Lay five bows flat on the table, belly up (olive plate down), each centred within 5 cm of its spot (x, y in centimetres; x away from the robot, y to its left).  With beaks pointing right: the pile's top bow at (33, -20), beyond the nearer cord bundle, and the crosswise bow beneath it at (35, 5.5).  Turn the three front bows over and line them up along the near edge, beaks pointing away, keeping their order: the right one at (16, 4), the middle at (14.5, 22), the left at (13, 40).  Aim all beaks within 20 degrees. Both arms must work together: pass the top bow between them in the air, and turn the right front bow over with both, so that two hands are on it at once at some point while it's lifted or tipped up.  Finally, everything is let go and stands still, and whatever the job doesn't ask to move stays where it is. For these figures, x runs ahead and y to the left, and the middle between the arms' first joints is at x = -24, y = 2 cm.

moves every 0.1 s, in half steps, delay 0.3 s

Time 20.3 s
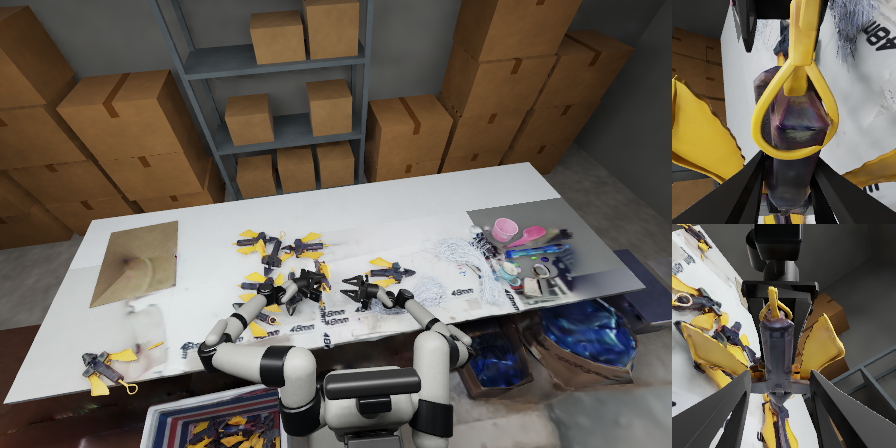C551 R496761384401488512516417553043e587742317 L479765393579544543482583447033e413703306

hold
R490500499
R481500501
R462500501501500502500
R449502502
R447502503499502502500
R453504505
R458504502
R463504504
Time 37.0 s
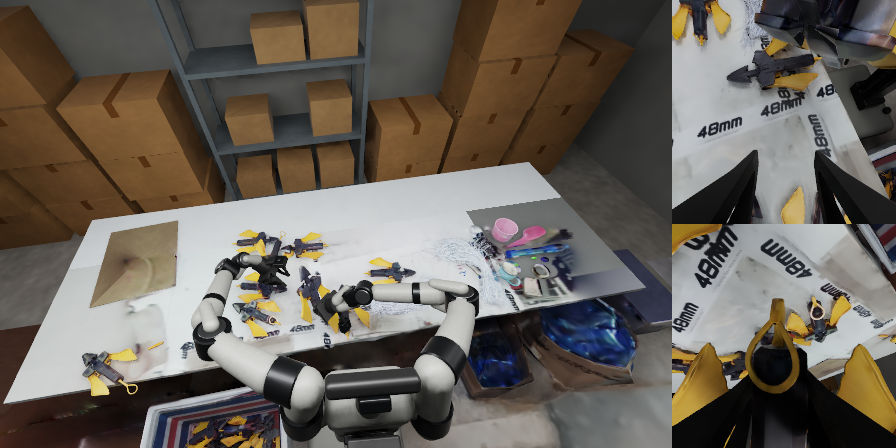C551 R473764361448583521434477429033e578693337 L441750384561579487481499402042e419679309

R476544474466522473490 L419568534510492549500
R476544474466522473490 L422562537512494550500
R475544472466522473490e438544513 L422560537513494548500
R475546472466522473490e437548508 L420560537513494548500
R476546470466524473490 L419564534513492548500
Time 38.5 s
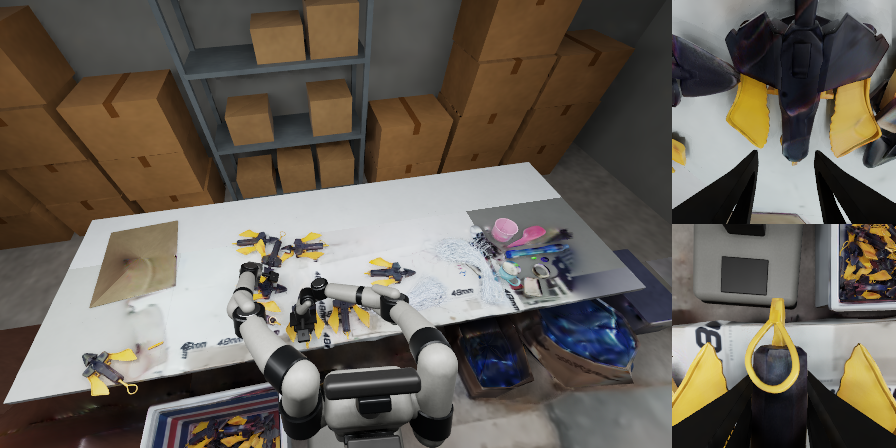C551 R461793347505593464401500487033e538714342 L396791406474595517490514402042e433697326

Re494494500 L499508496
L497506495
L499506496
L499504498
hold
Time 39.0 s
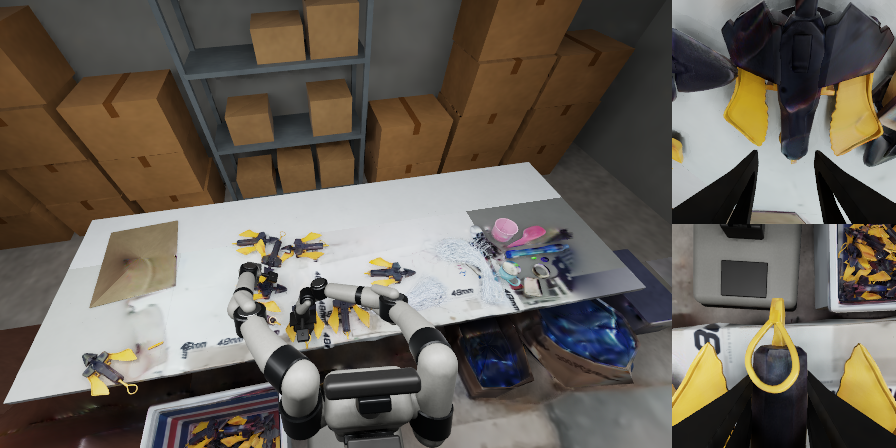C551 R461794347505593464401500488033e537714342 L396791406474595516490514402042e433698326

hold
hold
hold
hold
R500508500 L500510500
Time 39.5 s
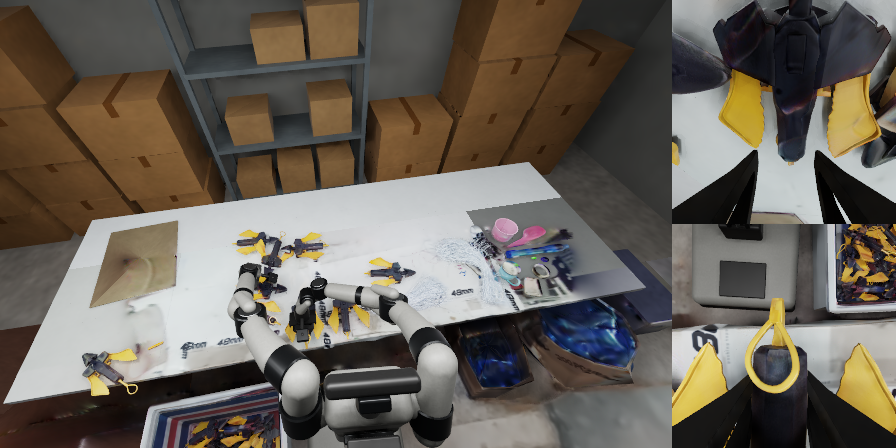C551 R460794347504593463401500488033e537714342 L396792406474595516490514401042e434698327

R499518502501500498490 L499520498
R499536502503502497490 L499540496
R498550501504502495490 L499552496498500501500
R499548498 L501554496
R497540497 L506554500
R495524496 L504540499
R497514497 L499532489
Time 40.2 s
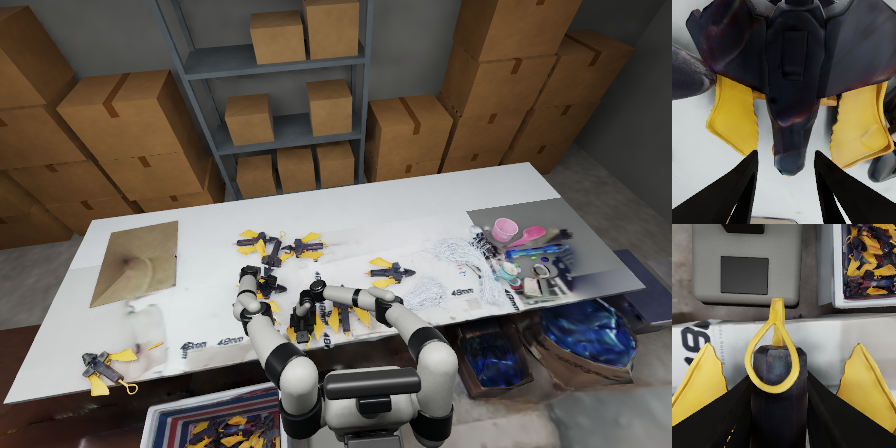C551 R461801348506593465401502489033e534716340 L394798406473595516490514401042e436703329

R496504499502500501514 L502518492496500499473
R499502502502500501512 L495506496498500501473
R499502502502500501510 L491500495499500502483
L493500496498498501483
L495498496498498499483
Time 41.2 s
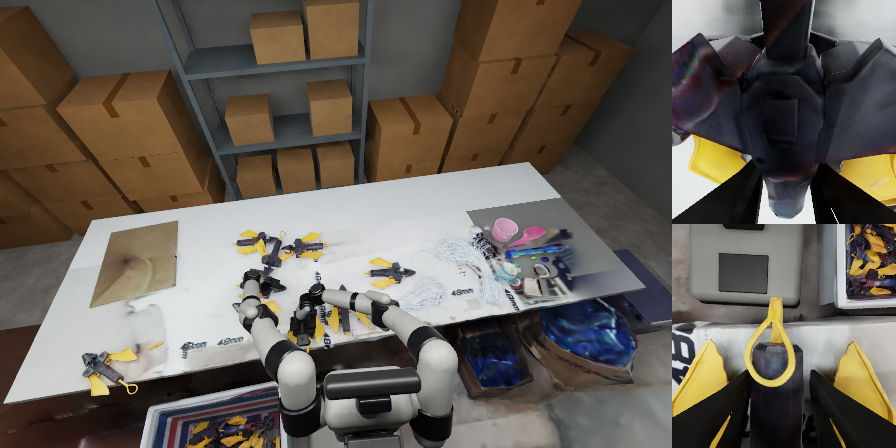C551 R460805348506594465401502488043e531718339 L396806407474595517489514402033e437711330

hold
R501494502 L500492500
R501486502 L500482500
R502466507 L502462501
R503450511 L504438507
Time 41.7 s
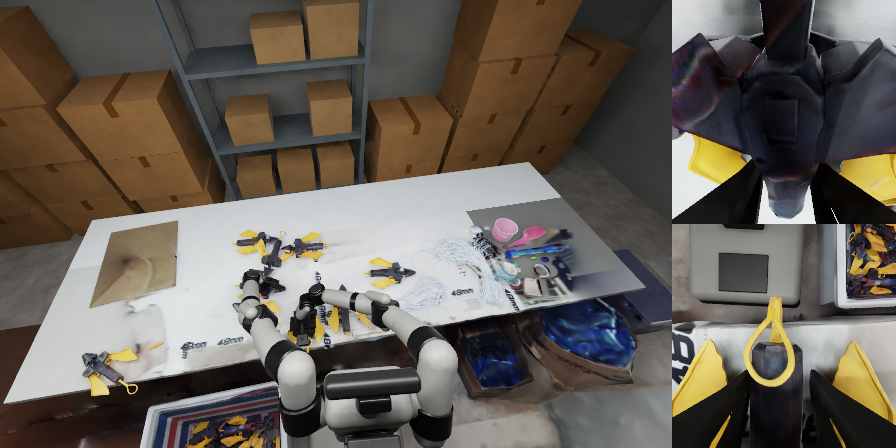C551 R460805347506594466401502488043e531718339 L395806406474595516490514401033e437710330

R509440517 L527410529508500500490
R517436520502502501500 L548396542510500501490e483416480
R543442525508506507500 L573392541508498500490e463400470
R565450526512508510500 L581390528504496499490
R596464529515512513500 L566402524505492504490
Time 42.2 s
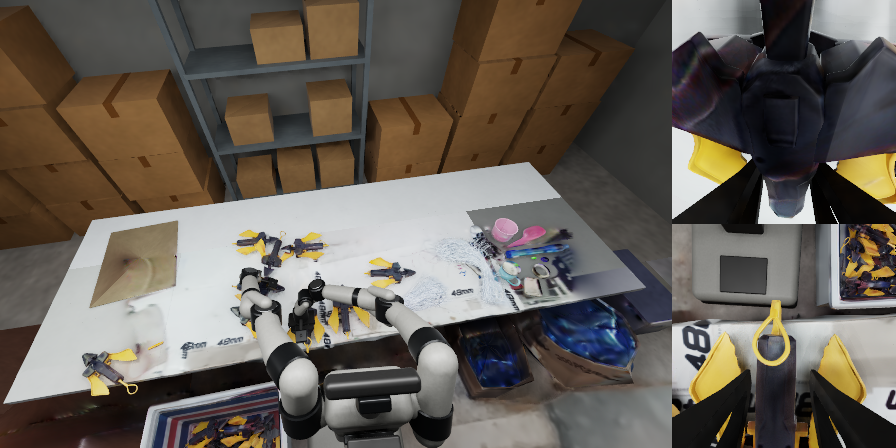C551 R460795348505594465401501488043e536713341 L397798404474596512490510401033e442702331

R612470531518514516500 L574418524504494501490
R619470534520516518500 L598446527502496501490
R621470536521516519500 L610464531502496501490
R621470534521516519500 L627484530502496499490
R621470530521516519500 L631494529501496498490
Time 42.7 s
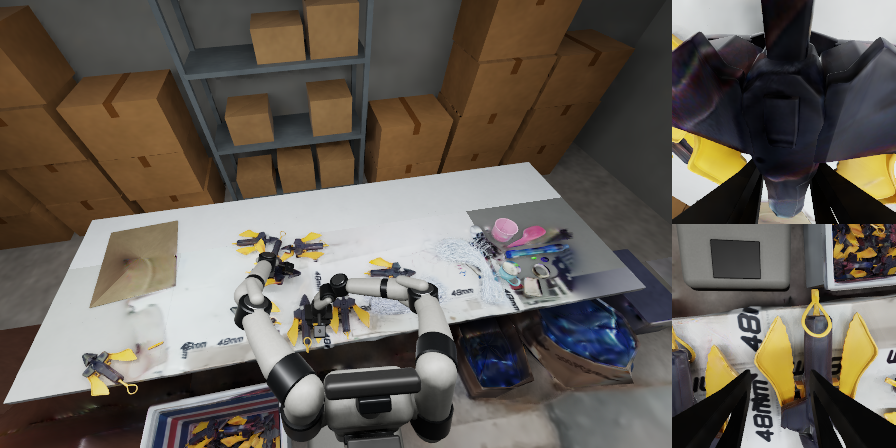C551 R476783352489596476401487494043e561701342 L417777409473595513495513401033e439684327

R619468529521516519500 L629496530501496498490
R617468529520516518500 L630496533502496499490
R615466526519514520500 L619512529
R616466522519514520500e578464406 L616528524501496498490e567544528
R617468520519514520500e568470405 L609554518501494498490e574562526
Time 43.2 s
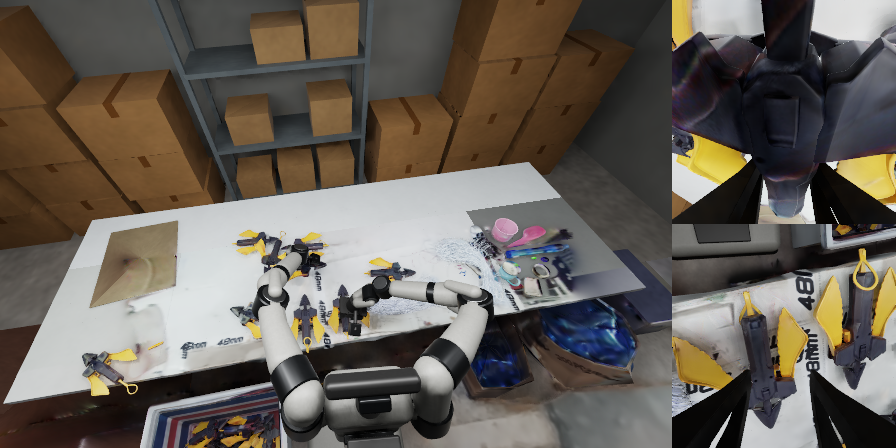C551 R506775359467594498406467503043e591686327 L448773417472595513500513401033e453685333

R615470520517514520500 L604572516
R606472517516512517500 L594580514498496499490
R594474515514512517500 L590568512
R553486505508506509500 L567548499
R533494501503504503500 L547540491
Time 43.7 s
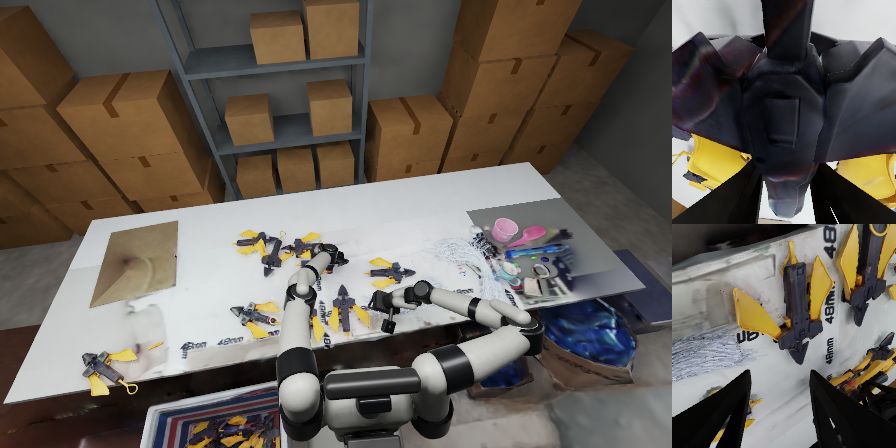C551 R532766365451585519414449505043e605677307 L471785423471595513506515401033e470696339

R525496499503502505500 L528530498498498499490
R523498499 L513518500
R515504498 L506514495
R505504497 L499504498
R505504497
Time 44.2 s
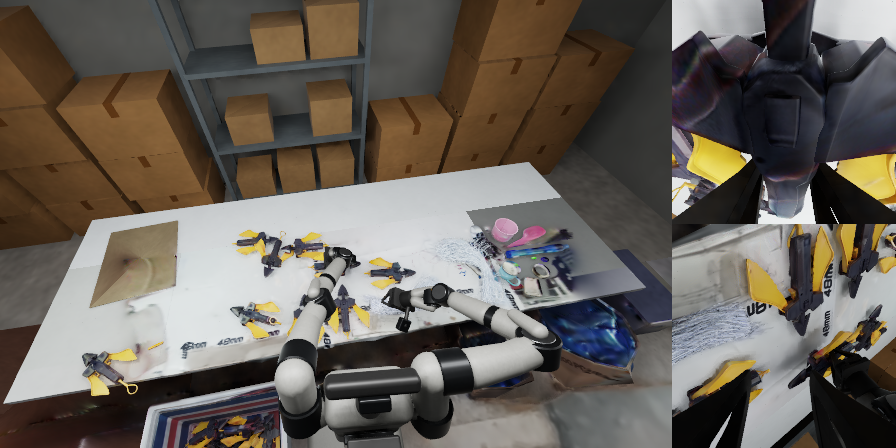C551 R540763367446580525418443505043e608674300 L482792424472595512505514401033e480705340

R505504497
R505504497
R502502499
hold
hold
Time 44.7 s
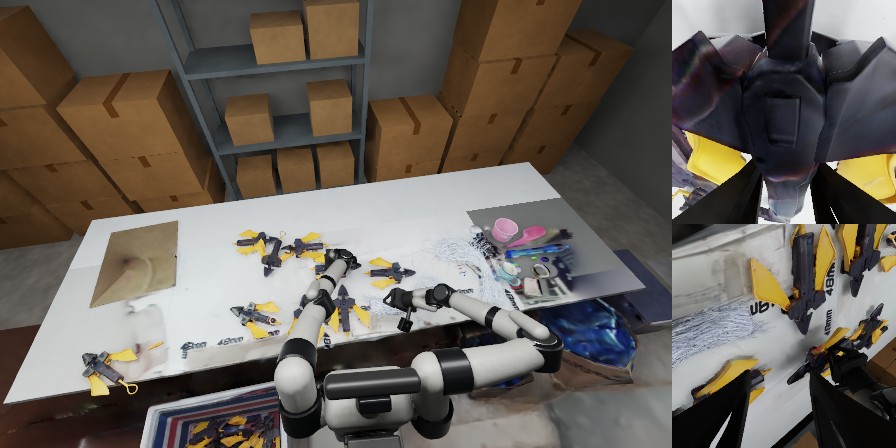C551 R541763367446580525418443505043e608674299 L483794423472595511505513401033e480707340

hold
L502510501
L504518499
L509538497500500500490
L509556492
L510558488498498499490
L519552487
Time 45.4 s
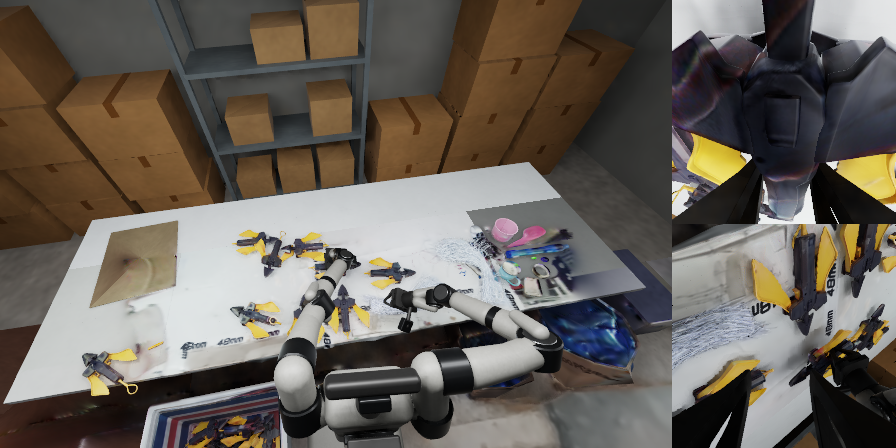C551 R542763367446580525418443505043e608674299 L482794425471595513506515401033e479709340

L523530494
L520518496
L516506501501502496514
L511500503501502498511
L510498503501502498509
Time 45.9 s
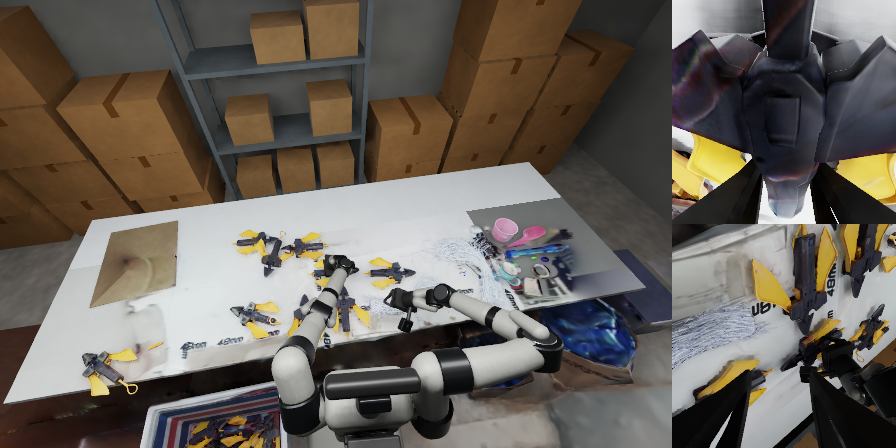C551 R542763367446580525418443505043e608674299 L481805423470595511508514401033e478722338

L511502499
L507504498
L504502499
hold
hold
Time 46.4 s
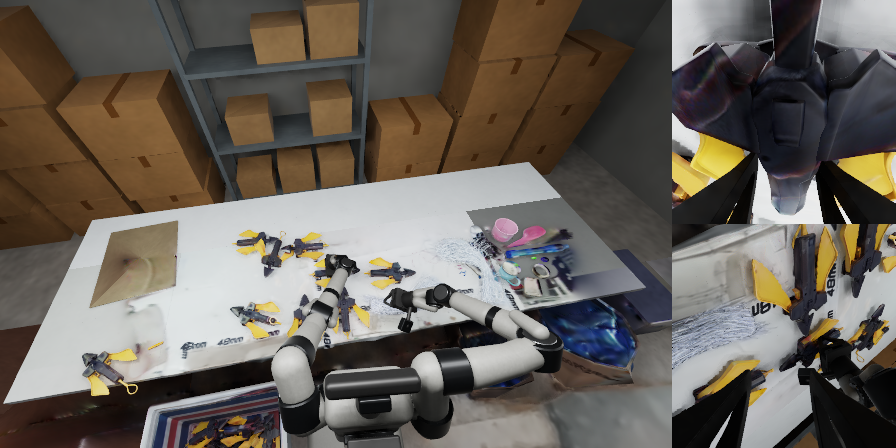C551 R542763367446580525418443505043e608674299 L482805424471595512508515401042e479723338

L502490501
L504480499
L499450502
L492428506
L473420500505500504500e421464499
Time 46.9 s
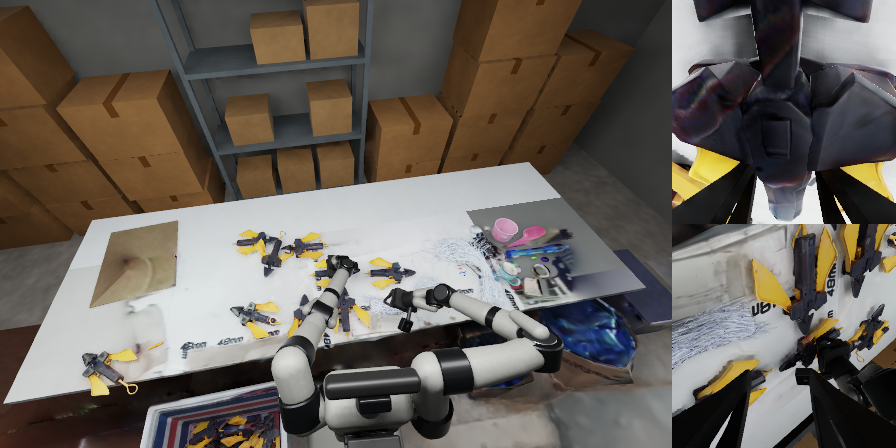C551 R542763367446580525418443505043e608674299 L485805422473596511507513401042e478722338

L457424491503504503500e390480492
L425460457495508503500
L391478445494508505500
L378490434493510502500
L376492432493512502500
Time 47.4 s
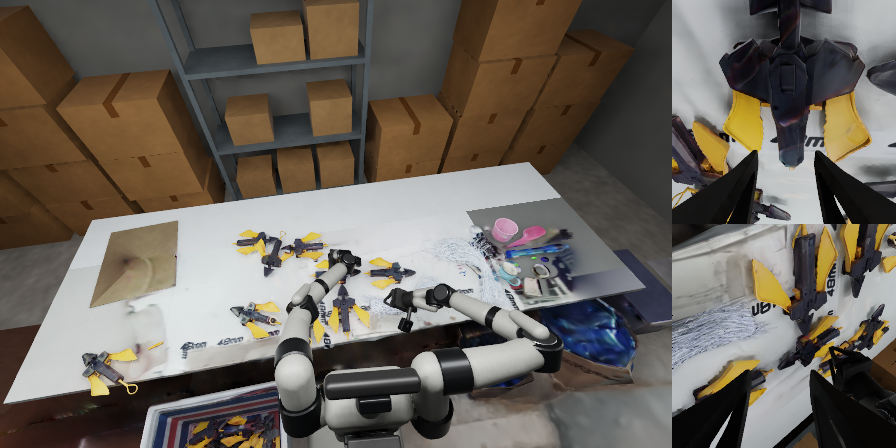C551 R542763367446580525418443505043e608674299 L485790420474596514501514401042e464712338

L380488435497516503500
L386490435497516503500
L387490433495516503500
L387488433496516501500
L387488431496516501500
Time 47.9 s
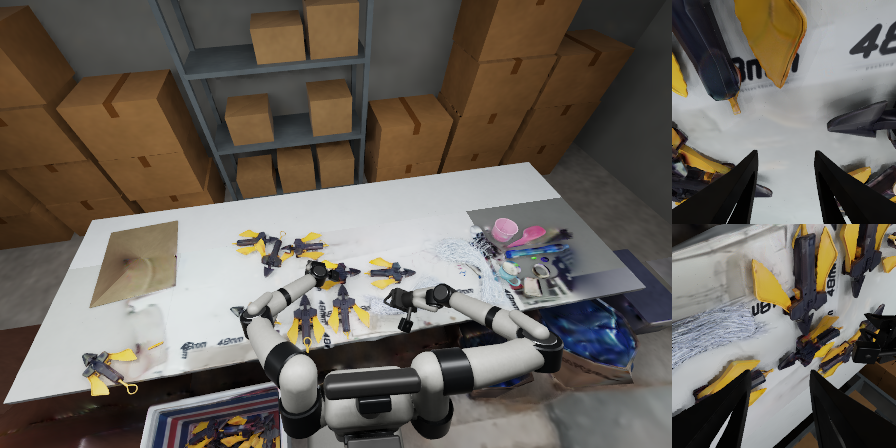C551 R542763367446580525418443505043e608674299 L460788402474596511488508401042e434705326

L387490431496514501500
L392490430496514501500
L393488431496516501500
L400494437496514501500
L405502442498512501500
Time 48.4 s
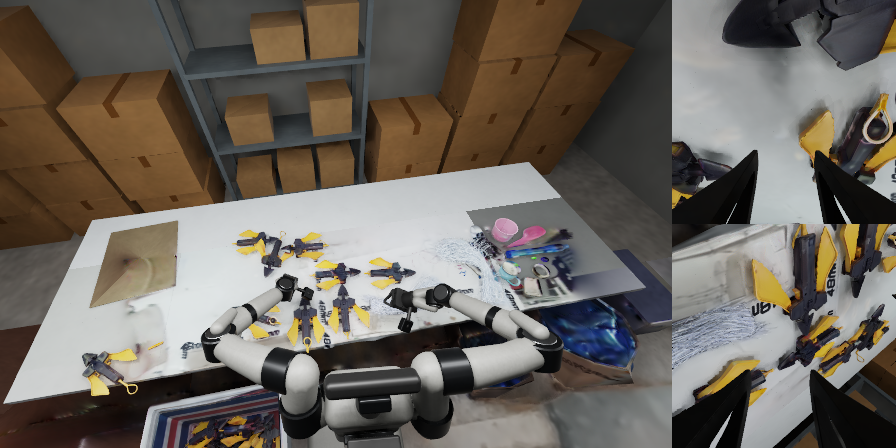C551 R542763367446580525418443505043e608674299 L432786383476597510471503404042e416693308

L431520459498510501500
L448536472498506501500
L470538487
L492536491
L502518501
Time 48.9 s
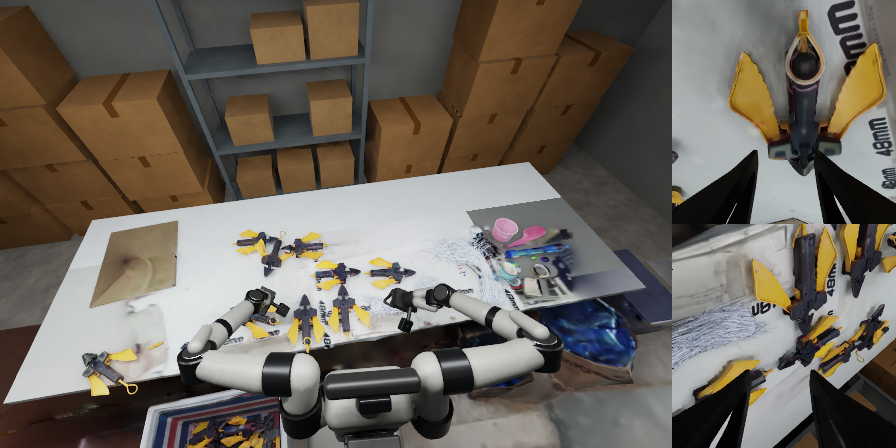C551 R542763367446580525418443505043e608674299 L413787372477597510462500408042e410686296

L505506504
hold
hold
hold
hold
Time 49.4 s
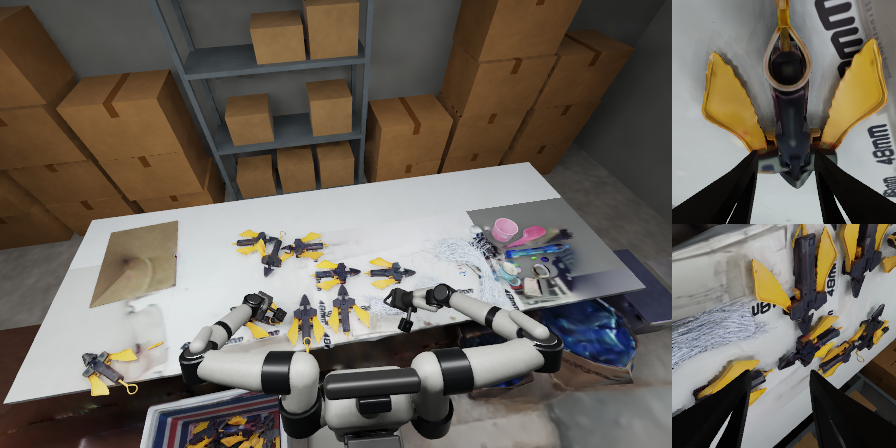C551 R542763367446580525418443505043e608674299 L411792370477597509461499408042e410689297

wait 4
L499510498502496501500
L497520495502492501500
L499540489502488499500
L498552485502486499500
L498556487501490498500
L500552492
L501536496
L502522501
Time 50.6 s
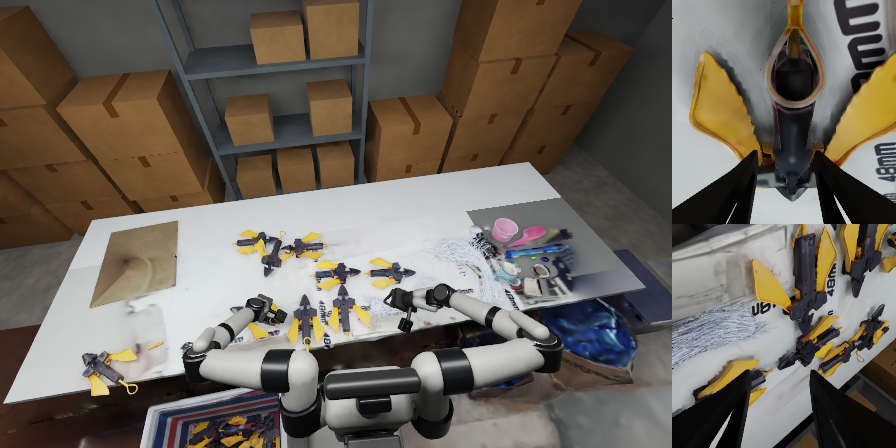C551 R542763367446580525418443505043e608674299 L410799370476596511468503405042e410692298

L499510502500500500473
L500506500500500500473
L501504498498500499483
L501504498498500499483
L501502498500500500483
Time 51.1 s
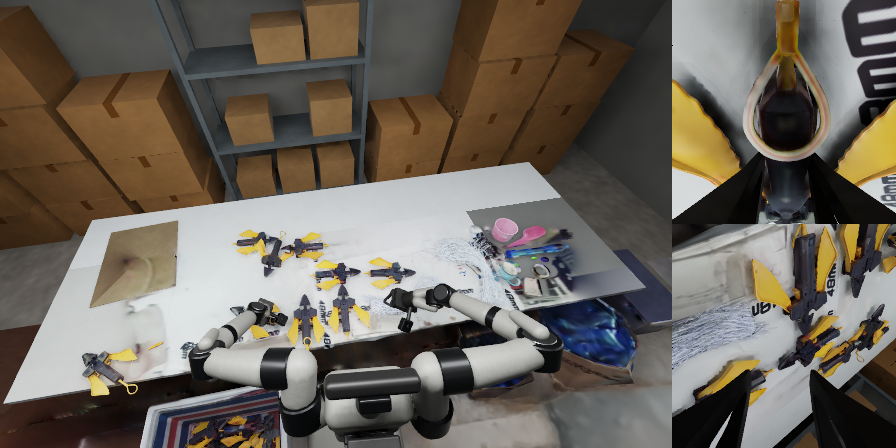C551 R542763367446580525418443505043e608674299 L410806369476597510469502405032e411697300

L501502496
L501504496
L501504496
L501502496
hold
L502502499
L502502499
hold
R490500499497500503500 L501492498
R481498501494500507500 L502484499
R457496504487500517500 L504458501
R438494506482498524500 L499434504501500498490
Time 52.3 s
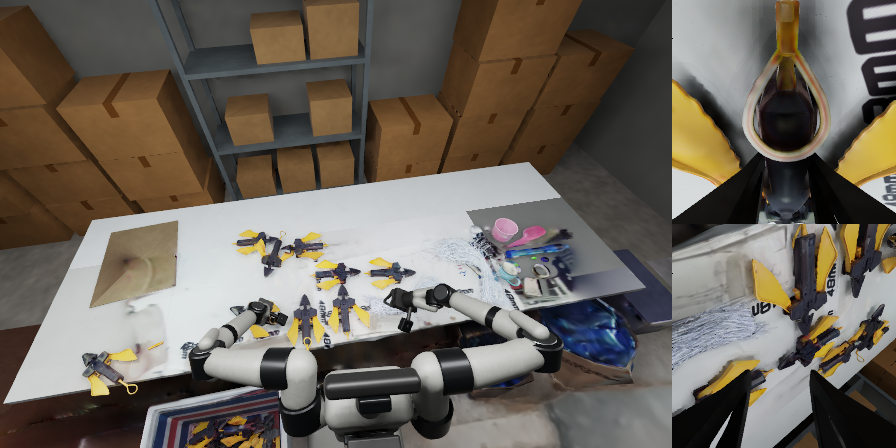C551 R542763367446580525418443505043e608675300 L410806370476597510469502405032e411696300

R414494508478496533500 L505404512510500488490
R405494505475496536500 L514390517516502480490
R401494504474496538500 L528386519524504470490
R401492504473496540500 L537384524528504462490
R400492506473496540500 L543398523529504459490
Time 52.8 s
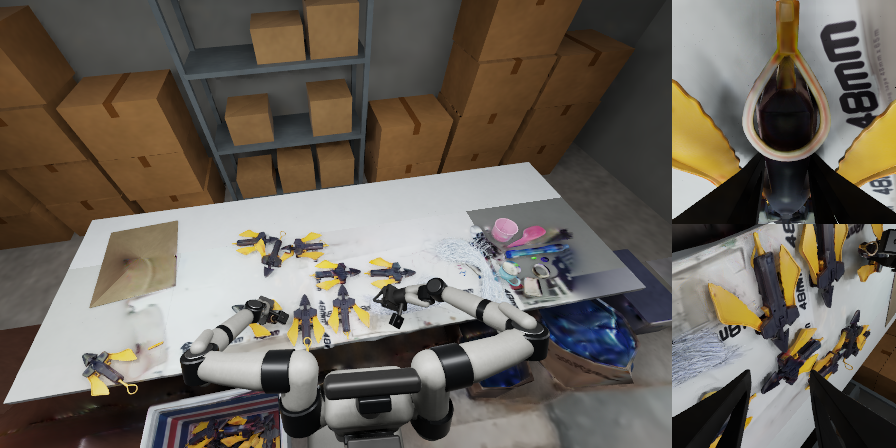C551 R529763367432572513429431514043e606680308 L414795368484598512468506406032e410689295

R399492503474496538500 L544416521529506459490
R399492503474496538500e465588548 L547442516529506459490
R400490506471496539500e460594542 L550456515530506457490
R403496502470496539500 L552468514528506456490
R402498498472494538500 L548472512525506457490
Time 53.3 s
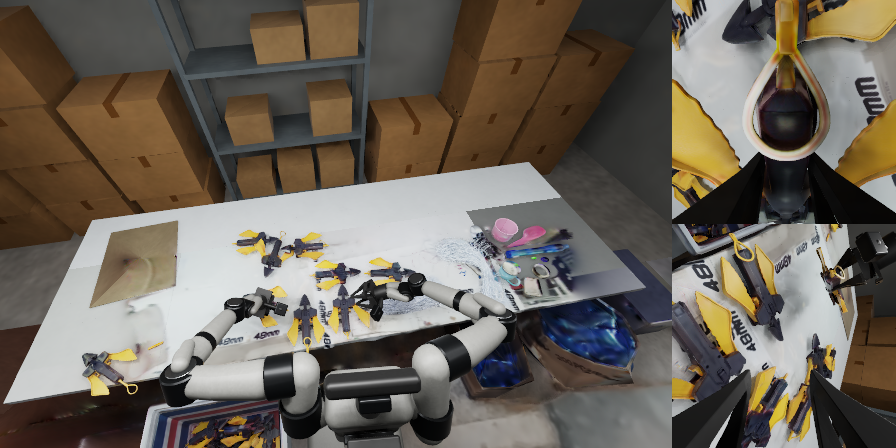C551 R503760370410544496457415532043e598698323 L428773372524590536472542414032e408679285

R399492501472494538500 L545470516527506458490
R400486506473496540500 L549470517528506456490
R410490502475496534500 L550474515525506457490
R421492499478496531500 L550476513522506461490
R443490502485498521500e449554502 L534480512516504474490
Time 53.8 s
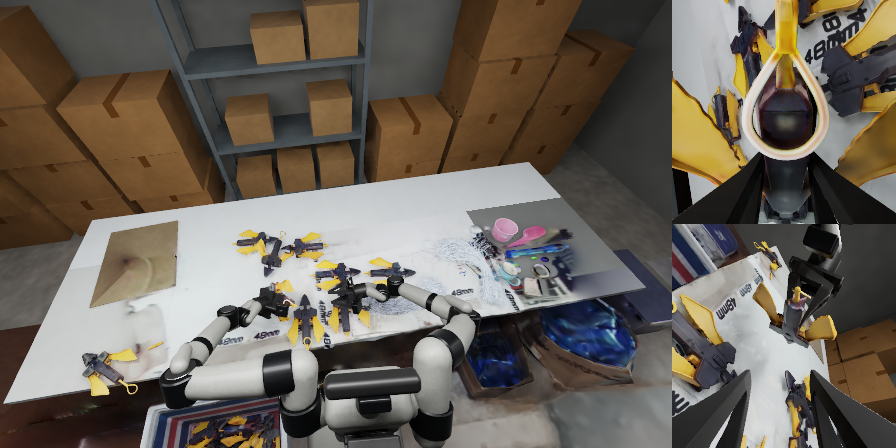C551 R483759371402514487481416550043e586716331 L441767374555566551487567427032e407681285

R460490503490500514500e465538498 L522486511511504484490
R481496501494500507500 L507488511508502494490
R494498500 L499490510
R499496502 L498490508
R499496504 L495490509
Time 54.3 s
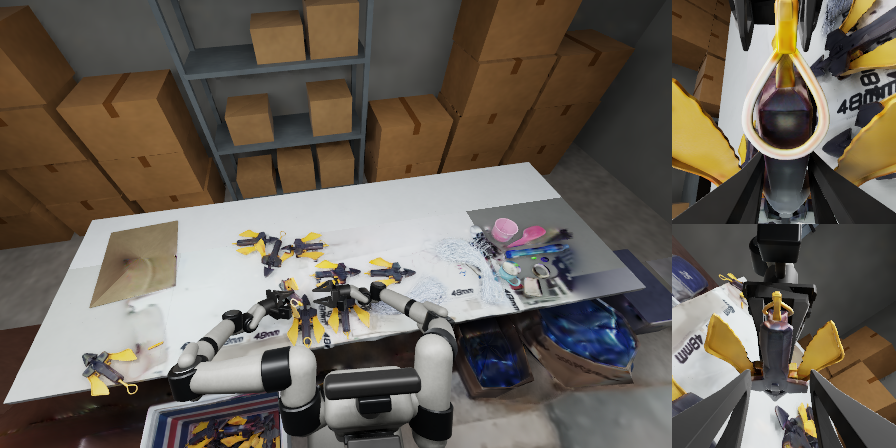C551 R469758372401493484495421562043e573730333 L450764375571542556503578437032e407688289

R499496504 L497490510
R501496504 L497490510
L498492506
L499494504
L499496502
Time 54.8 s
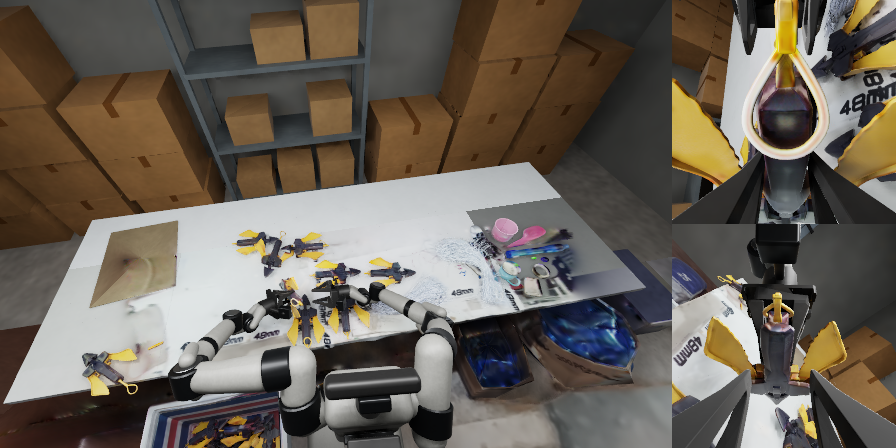C551 R469757372401493484496421562043e573730333 L450764375571542556503578437032e407689289

L499496502
L499496502
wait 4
R490500497
R481500494499500502500
R461500492498500501500
R446502492496502501500
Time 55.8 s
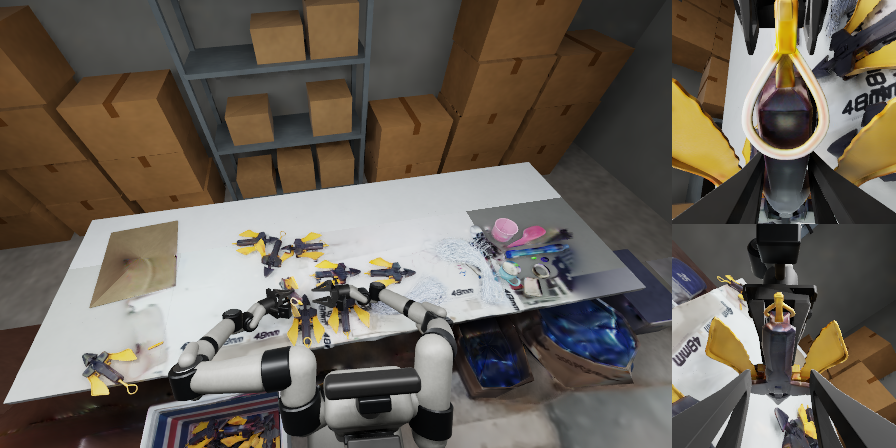C551 R468757372402493484496421562043e572730333 L450763376571542556503578438032e407689289

R443500489
R446500486498500501500
R455504489
R461506490
R471500491
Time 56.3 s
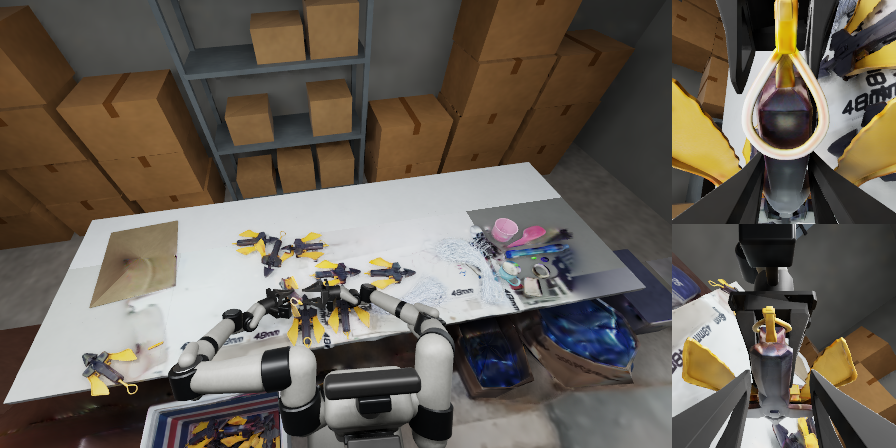C551 R458755371402490485498423564043e567733333 L450763376571542556503578438032e407689289

R481500494
R490502497501500498472
R494504498501500498472
R496502501501500498482 L503504497
R496502499501500498482 L502504499
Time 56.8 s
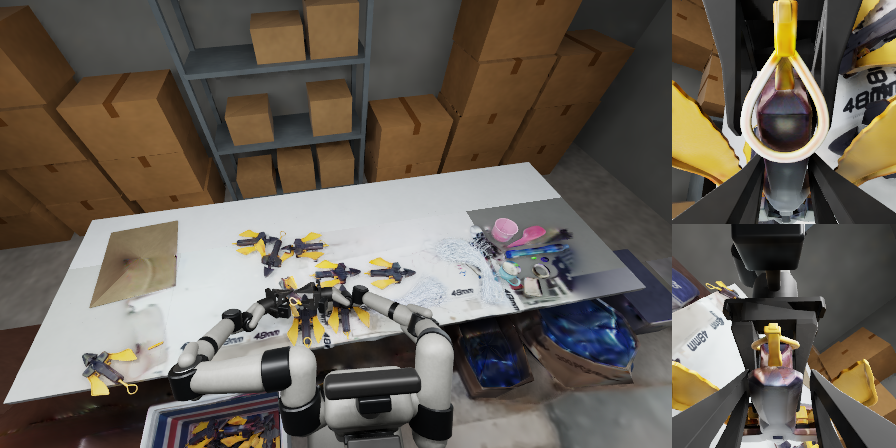C551 R452756369402490485498423564034e562734334 L449763376571542557503579438032e407689289

R496502499501500498482
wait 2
L502500499500500500514
L502500499500502500511
L505500497499502498510
R502496499 L494502500
R502496499 L489502501
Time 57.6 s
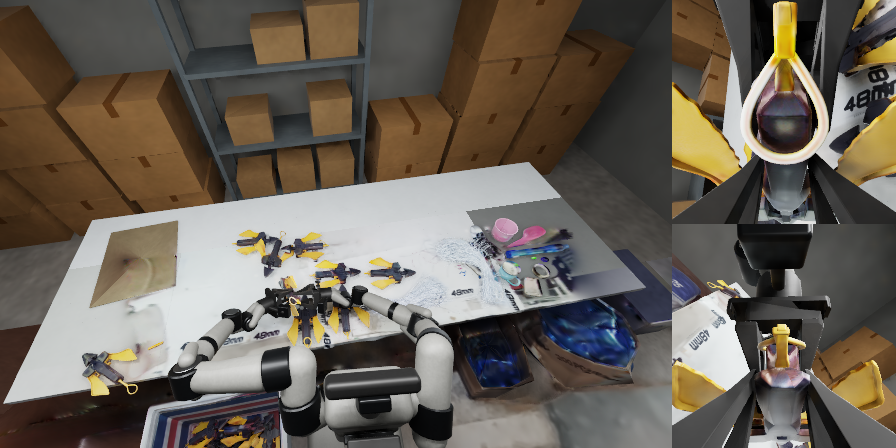C551 R451756369402491485498424564034e562734334 L450763376571541557503579438037e407689289

L489502501
L485498495
L481492488
R497500497503498497490 L458480473499498502500e493478469
R491502495507498490490 L441472461e493468460
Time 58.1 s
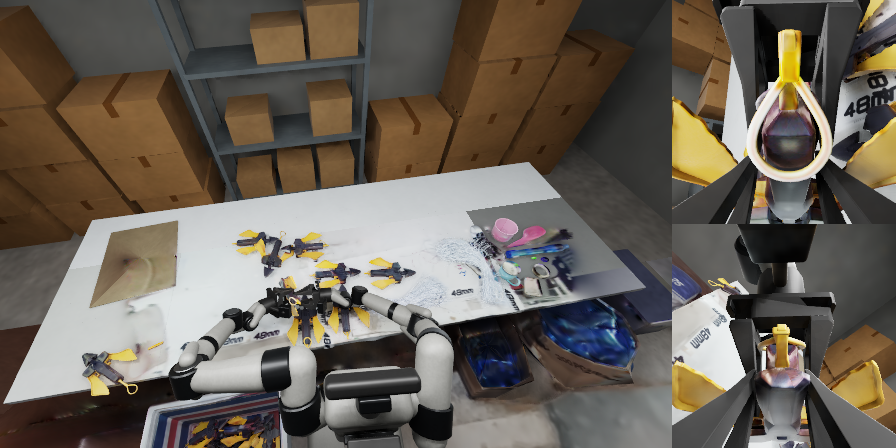C551 R451757369401491485497424565034e562734334 L450763376572541556503579438042e407688289

R482508490517496478490 L418478459495494511500
R477516487524494468490e509476511 L405484463489490516500
R475518486530494463490e509468513 L386486476486486525500
R472518483531494459490 L374486487484482533500
R472518483532492457490 L370488495483480535500
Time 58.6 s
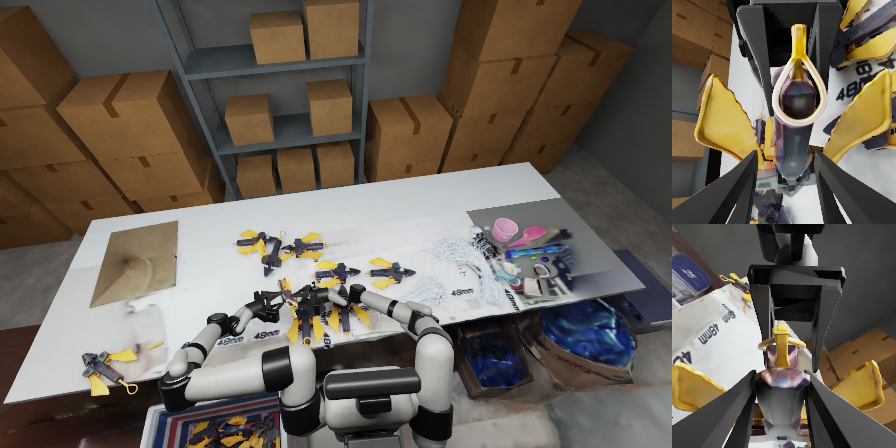C551 R448757367402502482488420558034e562731335 L438758369569545556501577437043e406683282

R470512487533492460490 L371486499483480535500
R468512488533492460490 L370488496483480535500
R463510478533492460490 L372486495483482535500
R462508480533492460490 L380486496485482531500
R464508481533490460490 L390486496487484530500
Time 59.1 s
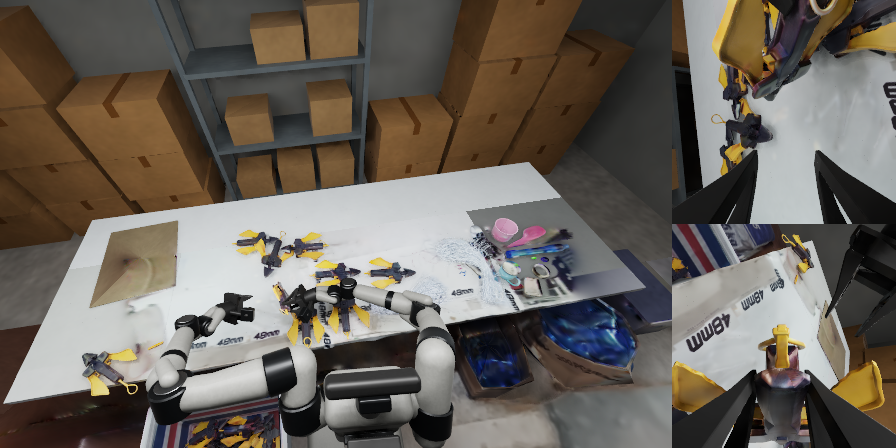C551 R440764362413546482451419532034e560720340 L406756365543572555491564424043e408674277

R463508483535490460490e447466511 L423492498492488521500
R461506482534492462490e439470507 L448494499494492515500
R463514478532492462490 L477496499496496507500
R462520480533490460490 L489494501
R462538487533492460490 L497496503
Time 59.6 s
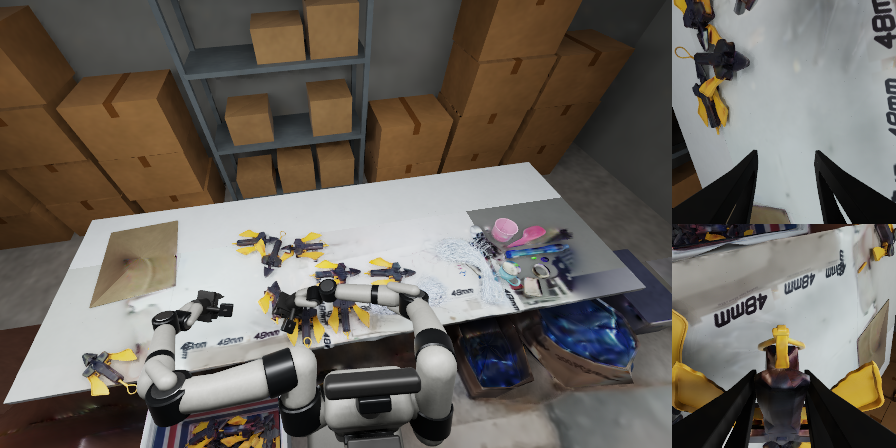C551 R433767357434575493425435508034e550710343 L384754364521584551488554416043e408672276

R462550487532494462490 L497496503
R462564480532492462490 L498496501
R458568479532492462490 L498496501
R459562477527492466490 L498496501
R459556475524494470490e406536436
